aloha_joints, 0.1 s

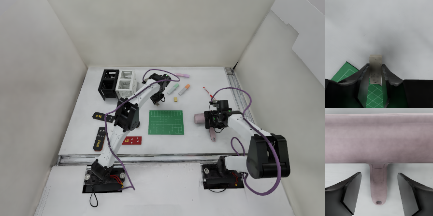R joints 0 77 37 -27 -1 -2, 252 -301 32, 41 2 -91, 4 -100 0, 61. L joints -37 148 138 -74 -23 -73, 439 38 40, 32 28 -91, 63 -77 -1, 18. Camera -110 19 852, 52 -3 -85, -4 -100 0
[-0.646, 2.576, 2.412, -1.295, -0.406, -1.275, 0.20, -0.008, 1.337, 0.648, -0.472, -0.017, -0.026, 0.69]

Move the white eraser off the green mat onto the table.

[-0.631, 2.602, 2.373, -1.242, -0.407, -1.262, 0.05, -0.004, 1.369, 0.630, -0.415, -0.017, -0.032, 0.68]
